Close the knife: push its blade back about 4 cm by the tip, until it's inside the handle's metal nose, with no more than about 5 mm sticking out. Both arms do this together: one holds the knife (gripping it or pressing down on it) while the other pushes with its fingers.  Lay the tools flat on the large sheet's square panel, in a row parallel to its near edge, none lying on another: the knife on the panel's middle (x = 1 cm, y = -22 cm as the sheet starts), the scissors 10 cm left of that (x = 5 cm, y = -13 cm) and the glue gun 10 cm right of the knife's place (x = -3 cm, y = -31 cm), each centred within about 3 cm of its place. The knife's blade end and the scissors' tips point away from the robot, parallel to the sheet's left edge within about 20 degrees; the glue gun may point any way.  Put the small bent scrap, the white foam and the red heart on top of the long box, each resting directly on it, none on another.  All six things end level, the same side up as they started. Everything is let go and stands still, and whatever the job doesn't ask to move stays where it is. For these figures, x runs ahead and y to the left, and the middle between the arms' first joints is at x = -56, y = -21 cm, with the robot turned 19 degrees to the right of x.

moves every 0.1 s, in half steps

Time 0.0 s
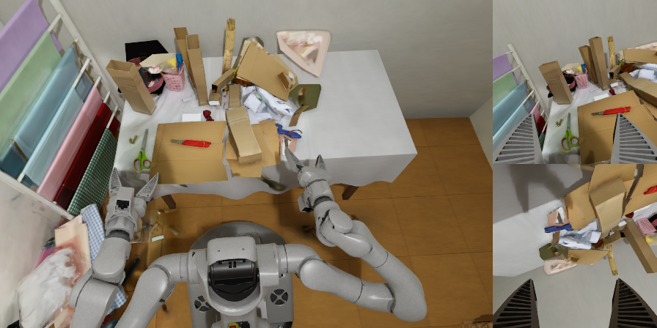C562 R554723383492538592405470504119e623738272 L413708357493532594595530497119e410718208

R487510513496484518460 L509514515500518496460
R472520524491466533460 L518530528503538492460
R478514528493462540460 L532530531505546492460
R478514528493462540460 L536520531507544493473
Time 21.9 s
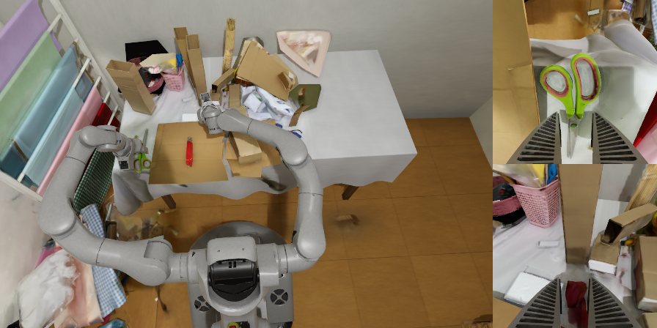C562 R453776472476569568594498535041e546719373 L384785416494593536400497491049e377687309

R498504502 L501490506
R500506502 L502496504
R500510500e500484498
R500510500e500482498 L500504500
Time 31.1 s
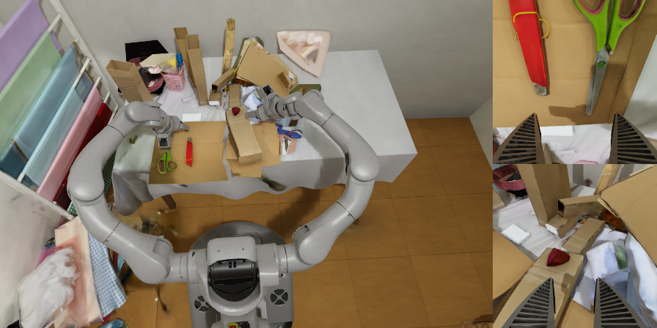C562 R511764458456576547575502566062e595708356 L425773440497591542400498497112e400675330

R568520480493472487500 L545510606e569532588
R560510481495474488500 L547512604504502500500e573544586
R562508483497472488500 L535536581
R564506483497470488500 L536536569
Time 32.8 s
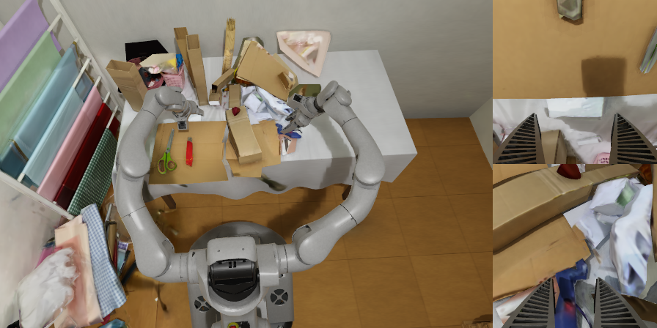C562 R548777449458589520531494595062e601712351 L436783468496589545400497498113e422689352

R502506500
R502504500
hold
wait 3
R500502498 L500500502
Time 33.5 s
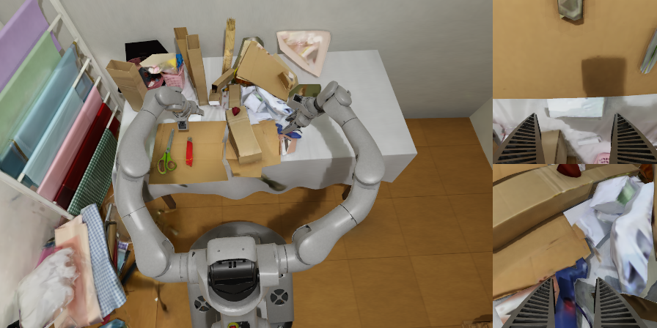C562 R548778449458589519531494595062e601713351 L436783468496589545400497498113e422689353

R500504496500498500500 L500502502
R501504494 L502504502
R499506494500496500500 L502508502
R499506492 L500506502
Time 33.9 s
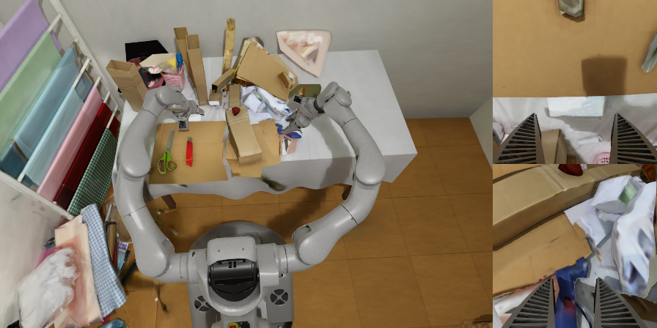C562 R548778448458589519529493595062e602713351 L437784468496589545400497498113e422690353

R499506492 L500506502
R501506492 L500506502
R501506494e500488496 L500506500
R500506496500498500500e500486496 L500506500
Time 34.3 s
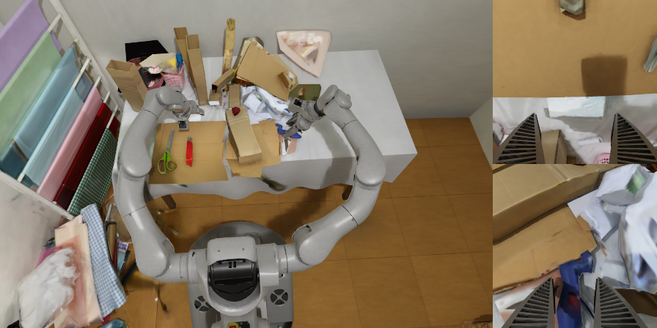C562 R550782446459589518529494596062e602713350 L437784469496589545400497498113e422690353

R492488503 L500508500
R494492501 L498508500
R494498499 L498508502
R494498498 L498506502500498500500
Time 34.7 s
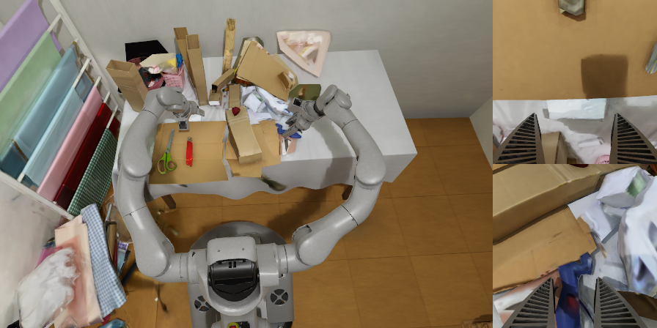C562 R549782447459589518528493596062e602712350 L437785469496589545400497498113e422690353

R494500498 L498506502
R496502498 L500506502
R496502498 L498508500
R494504498 L498508500
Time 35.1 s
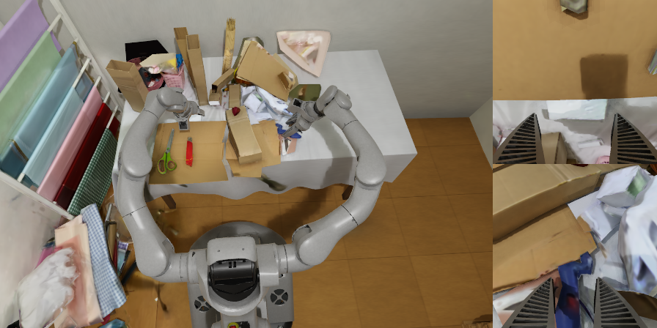C562 R549782447459589519528493596062e603712349 L437786469496589545400497497113e422691354

R494506498e498490500 L498508500
R494504498e498490500 L496506502
R494490503 L496508502
R496492502 L496508500
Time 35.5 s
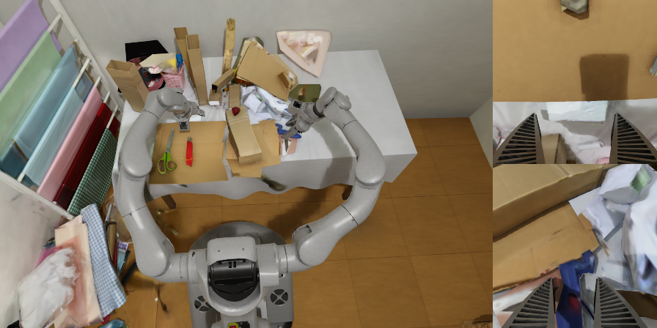C562 R549784446459589518528494596062e603712349 L437787469496589545400497497113e422691354

R496494502 L498510500
R496494500 L496508502
R496496500 L494508501
R496498500 L494510499
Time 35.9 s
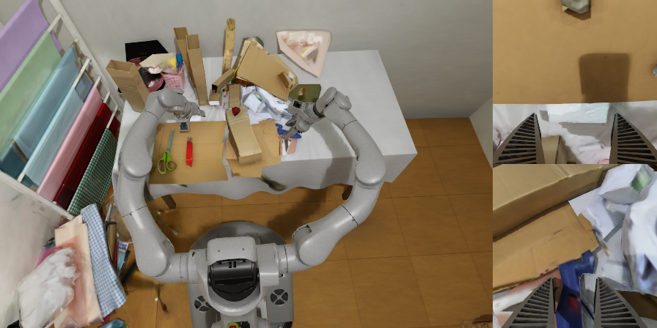C562 R549784446459589518528494596062e603711349 L437788469496589545400497497113e422692354

R496498500 L496510500
R496500500e496490500 L494510499
R496502500e496490500 L494510501
R500500500 L500500500
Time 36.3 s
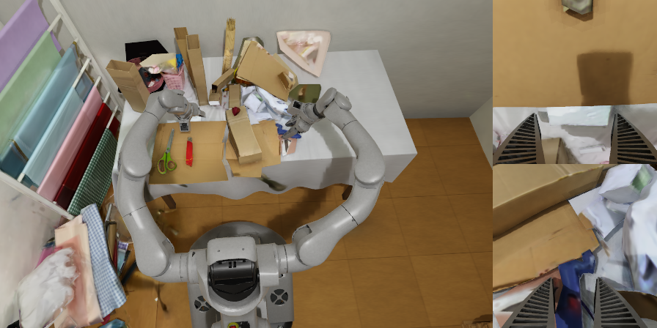C562 R549785446458589518528493596063e603711349 L437789469496589545400497497113e422692354

L500500500
R500498500
R500496498
R500494498
R500494498
R500496498
R500496498
R498496498 L498502500
R498496498 L498504500
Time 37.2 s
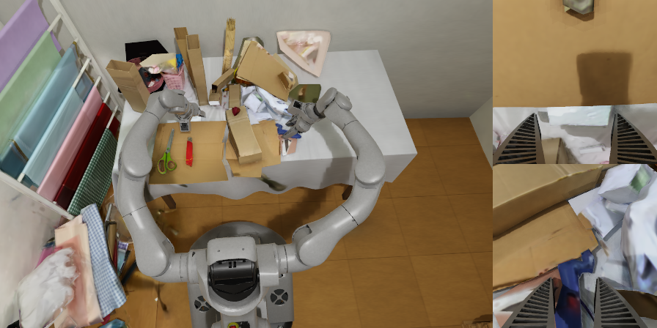C562 R549785447459589518528493596063e603710349 L437789469496589545400497497113e422692354

L500506500
L500508500
L498510500
L498510500
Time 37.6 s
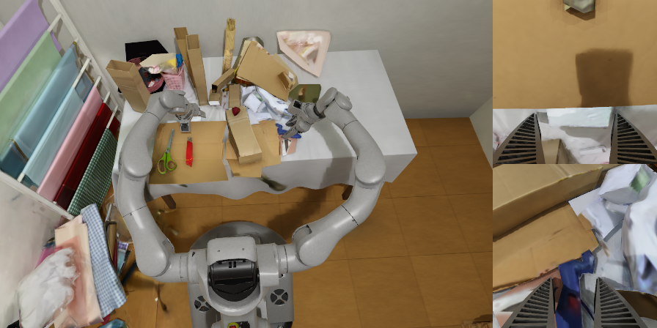C562 R549784446458589518528493596063e603710349 L437789469496589545400497497113e422692354

L500508498
L500500500
hold
hold
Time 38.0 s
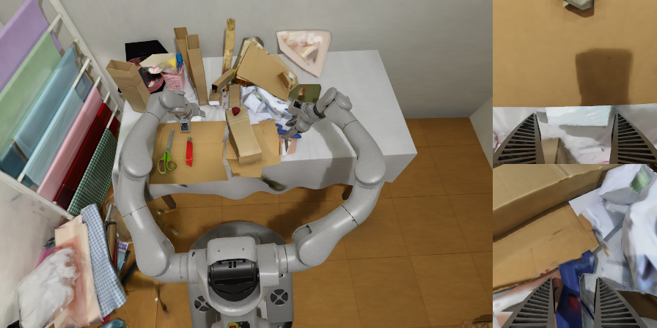C562 R549784446458589518528493596063e603710349 L437789470496589546400497496114e422692354

L502504496
L502504496
L502502498
R500500500500500500460 L502502498500500500469
R500500500500500500460 L500500500500500500469
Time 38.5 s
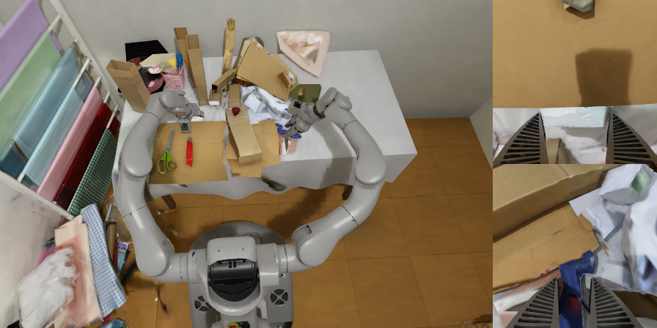C562 R549784446458589518528494596047e603710349 L437789469496589545400497497096e422692354

R500500502500500498464 L502502500500500500484
R500500500500500500464 L500500500
R500500500500500500464 L500500500
hold
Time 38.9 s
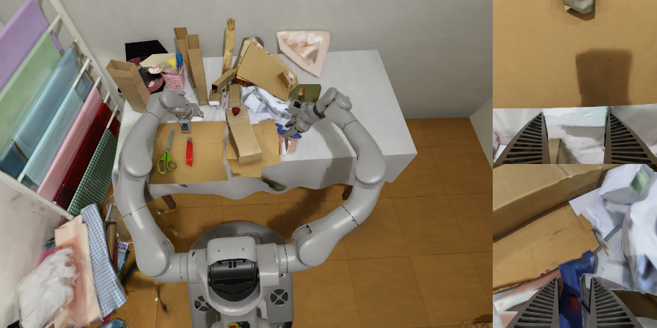C562 R549784446458589518528494596047e603710349 L438789469496589545400497497092e422692354

L500500500500500500514
hold
L500500500500500500496
L500500500500500500480
